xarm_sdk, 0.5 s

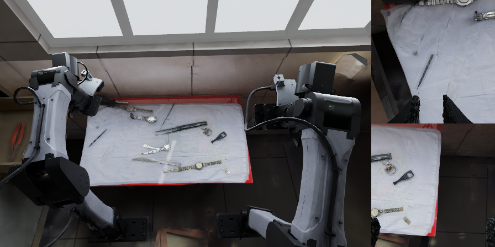R 280 -272 297, 44 2 -90, 1 -100 -1, 94. L 388 311 198, 23 9 -97, -26 -95 -15, 23. Camera 7 -25 821, 45 0 -89, -3 -100 -2
right.set_servo_cartesian([280.2, -272.5, 296.7, -179.1, -26.3, 0.4])
right.set_gripper_position(850)
left.set_servo_cartesian([387.5, 310.9, 198.4, -171.3, -11.0, -17.2])
left.set_gripper_position(210)

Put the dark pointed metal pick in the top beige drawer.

right.set_servo_cartesian([280.0, -272.4, 296.8, -179.1, -26.3, 0.4])
left.set_servo_cartesian([430.0, 169.2, 144.8, -175.7, -14.5, -21.0])
left.set_gripper_position(211)
